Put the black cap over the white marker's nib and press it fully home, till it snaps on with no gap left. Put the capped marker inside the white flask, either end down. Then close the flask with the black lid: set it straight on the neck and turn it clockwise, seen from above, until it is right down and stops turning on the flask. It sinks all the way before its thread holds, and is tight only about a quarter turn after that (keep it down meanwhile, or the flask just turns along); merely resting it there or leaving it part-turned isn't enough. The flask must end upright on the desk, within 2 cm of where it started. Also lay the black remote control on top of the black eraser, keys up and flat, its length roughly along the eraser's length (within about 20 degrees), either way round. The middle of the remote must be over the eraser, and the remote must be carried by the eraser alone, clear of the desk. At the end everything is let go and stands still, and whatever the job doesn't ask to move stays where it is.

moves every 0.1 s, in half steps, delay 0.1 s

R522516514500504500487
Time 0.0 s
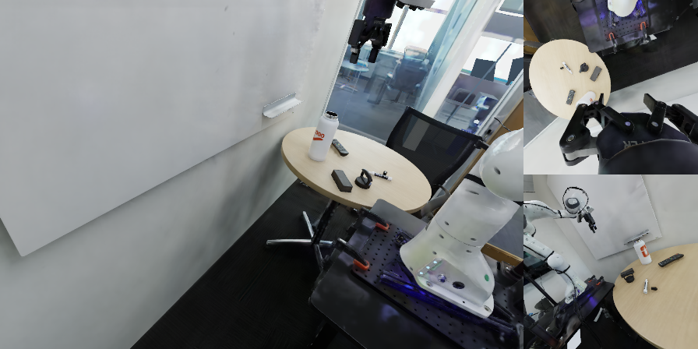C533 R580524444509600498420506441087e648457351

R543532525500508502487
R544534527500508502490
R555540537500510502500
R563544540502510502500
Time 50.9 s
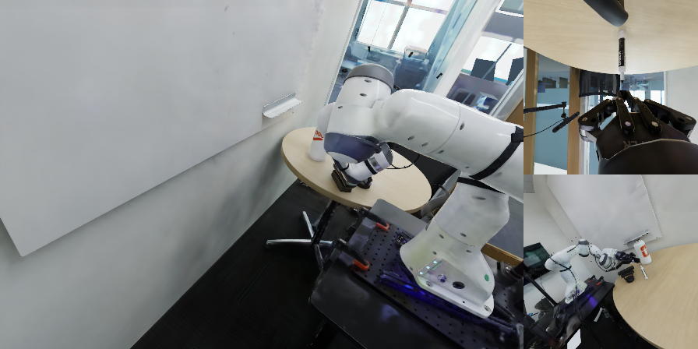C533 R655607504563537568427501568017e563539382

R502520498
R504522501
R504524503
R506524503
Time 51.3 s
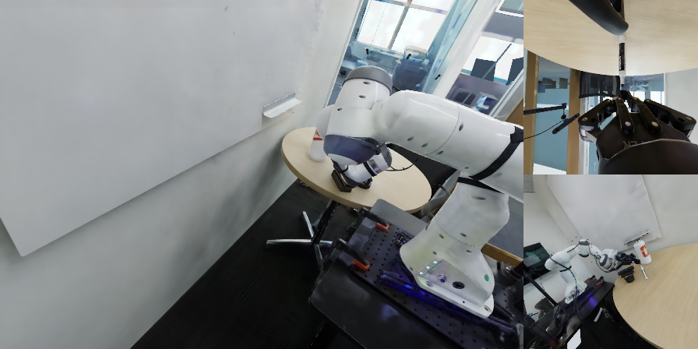C533 R654610503563538568426501568017e563540381

R505526505
R505526505
R505528505
R505528505
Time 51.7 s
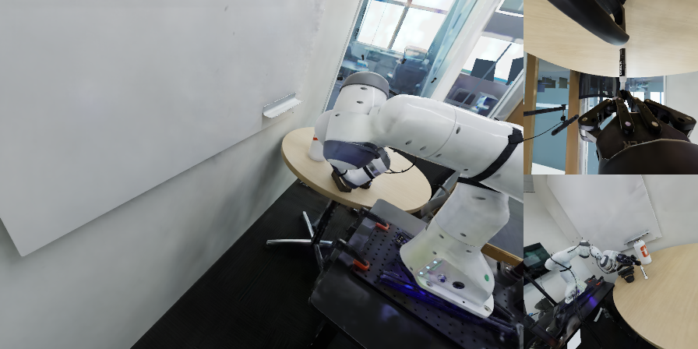C533 R654613503563538568426503567017e563543381

R508528503
R508526503
R508520503
R506518503
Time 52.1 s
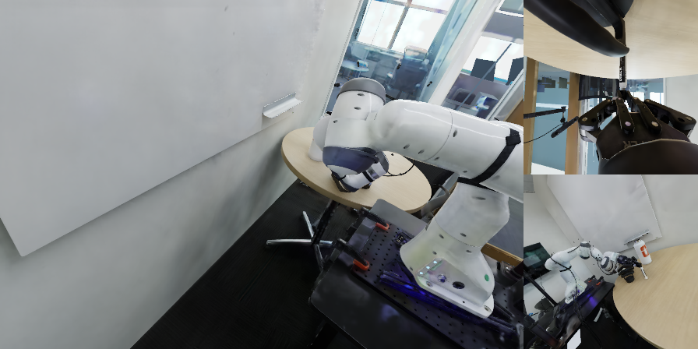C533 R654616503563537568426503567017e563546381

R504524499
R504524499
R503528496
R503530496
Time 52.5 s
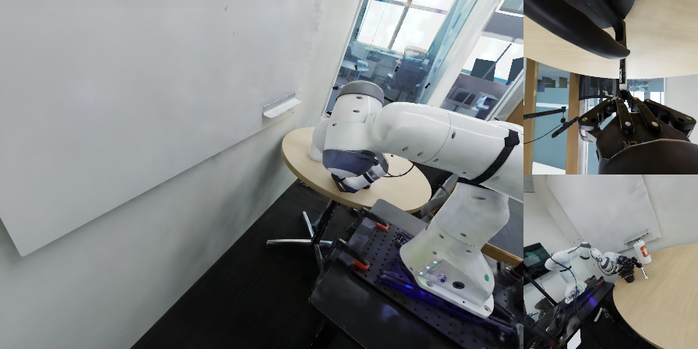C533 R655617503563537568426502567017e563548381

R503530496
R501530494
R501530494
R501530494
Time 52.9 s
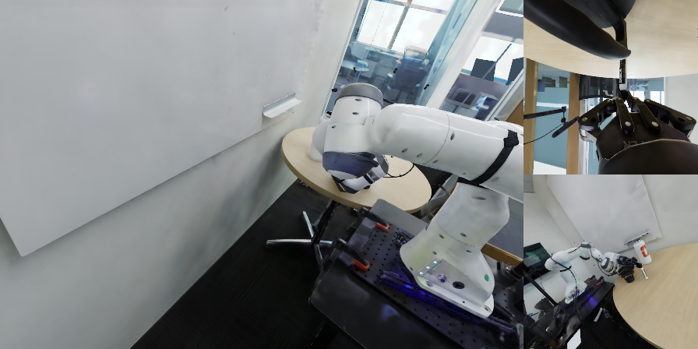C533 R655617503563536568426502567017e563549380

R501530494
R501530494
R501530494
R501530494
R501530494
R499534494
R499538492
R499542492
R500548490
R500548490
R500548490
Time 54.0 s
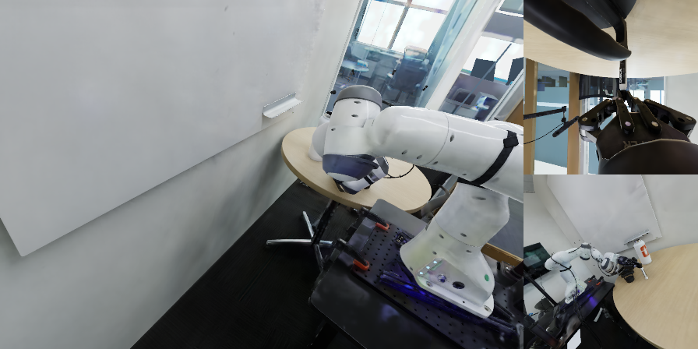C533 R655617503564535569426502567017e563550380

R500548490
R500548490499502506490
R499548492497502506490
R499548492497502506490
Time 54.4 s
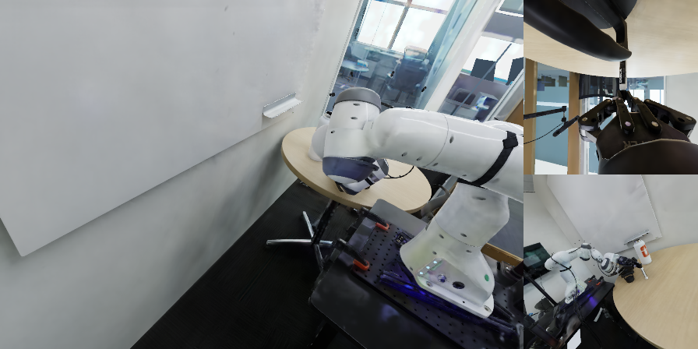C533 R655617503564535569426501567017e563550379

R499548492497502506490
R499548492497502506490
R499528492497502506490
R499508492497502506490
R497478491497502506490
R495448491497502506490
R491410495497500506490
R487382494497498506490
R479362493495496505490
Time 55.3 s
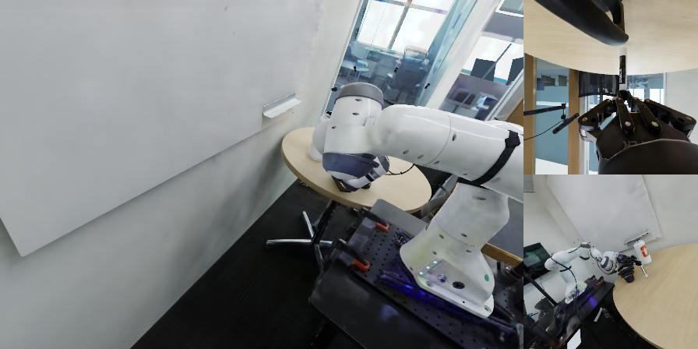C533 R654608505563533570426501567017e562544379

R474354488495496507490
R468350487493494507490
R468352485493494507490
R468358483491494509490
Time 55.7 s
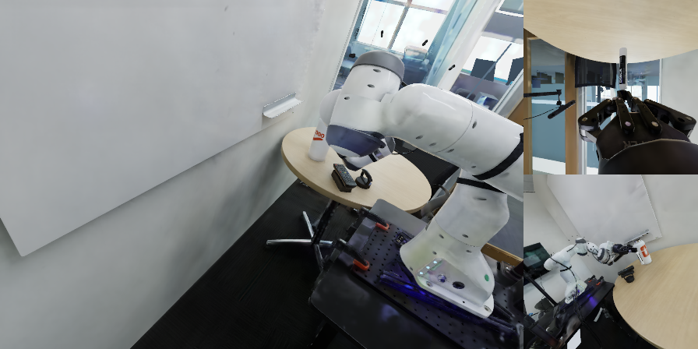C533 R649584507561532572424500565017e562528375

R470360483491494509490
R468366487491494509490
R465372489491494507490
R452392497491492507490
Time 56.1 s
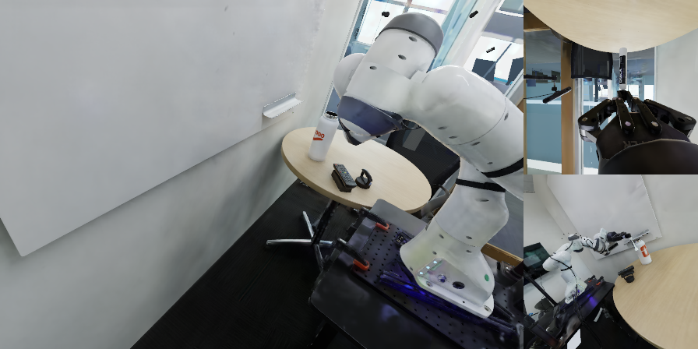C533 R643560508559533574422500562017e563514366

R441410505491492505490
R429442513493492505490
R420462522495492503490
R425476527496494501490
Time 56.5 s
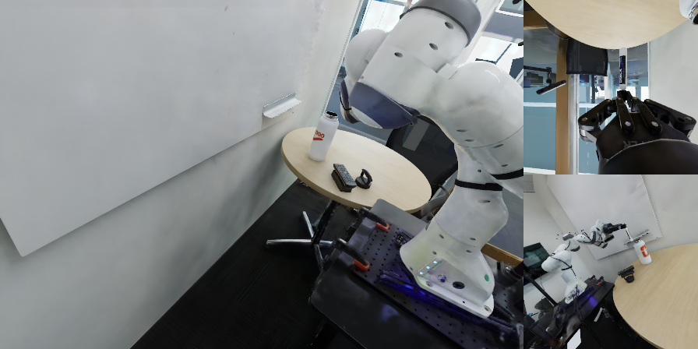C533 R632549509555536575419499559017e564508358

R424484531
R426488533501498496490
R422490534503498496490
R443490528
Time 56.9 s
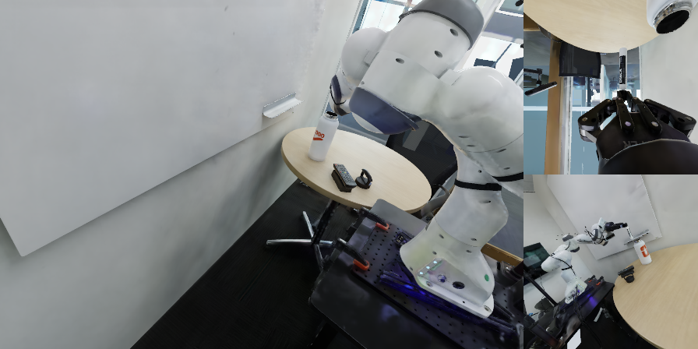C533 R619548513551539576417500556017e563510356

R441496527
R443500528505502497490
R441502527
R447502526505500497490
